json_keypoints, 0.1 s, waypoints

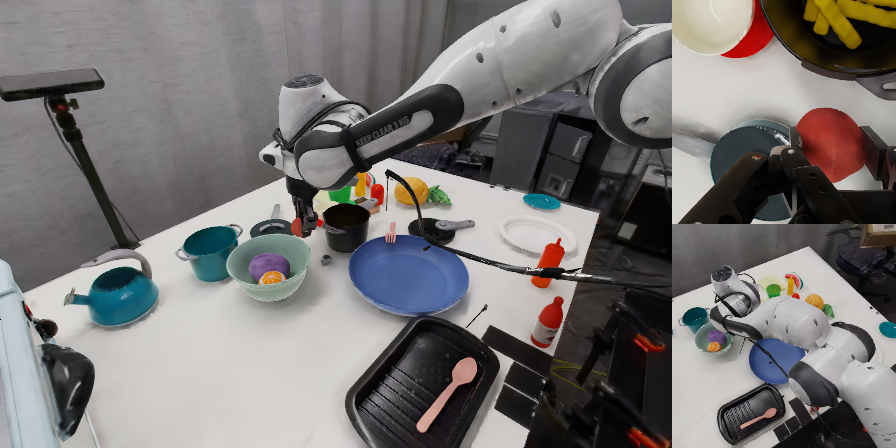R 818 118 70, 20 -11 -97, -85 48 -23, 46. Camera 317 569 496, 56 -63 -53, -76 -65 -2
{"arm": {"points": [793.9, 130.8, 187.1, 846.1, 101.7, 77.9, 790.3, 133.4, 62.8]}}

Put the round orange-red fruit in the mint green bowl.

{"arm": {"points": [791.6, 131.4, 190.9, 825.3, 112.2, 76.6, 803.7, 124.5, 71.0]}}
